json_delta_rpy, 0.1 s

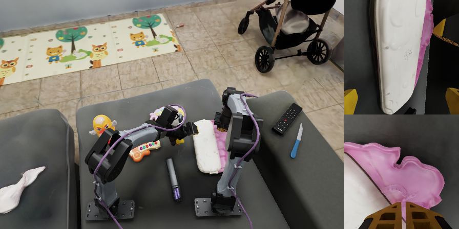R 356 -297 61, -9 1 -100, -34 -94 2, 0. L 303 -122 95, 7 -76 -64, 7 -64 77, 90. Camera -109 -17 935, 54 -3 -84, -3 -100 1

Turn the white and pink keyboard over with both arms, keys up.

{"right": {"position": {"x": 0.2, "y": 0.1, "z": -2.6}, "rotation": {"roll": -0.3, "pitch": 0.1, "yaw": -0.1}}, "left": {"position": {"x": -0.1, "y": -2.9, "z": -3.3}, "rotation": {"roll": 0.0, "pitch": 0.0, "yaw": -0.4}, "grip": 0.97}}
